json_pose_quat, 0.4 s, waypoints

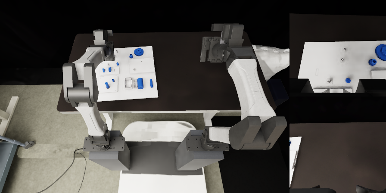R 335 -250 237, 77 1 -64, 0 -100 -1, 72. L 459 251 94, 69 4 -72, 5 -100 -1, 26. Camera -192 38 848, 47 1 -88, 0 -100 -2
{"right": {"position": [0.335, -0.250, 0.237], "rotation": [0.007, -0.906, 0.002, -0.422], "gripper": 0.072}, "left": {"position": [0.459, 0.251, 0.094], "rotation": [0.014, -0.928, -0.019, -0.371], "gripper": 0.026}}

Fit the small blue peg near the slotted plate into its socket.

{"right": {"position": [0.335, -0.250, 0.236], "rotation": [0.007, -0.907, 0.002, -0.422], "gripper": 0.073}, "left": {"position": [0.467, 0.226, 0.073], "rotation": [-0.004, -0.965, 0.020, -0.263]}}
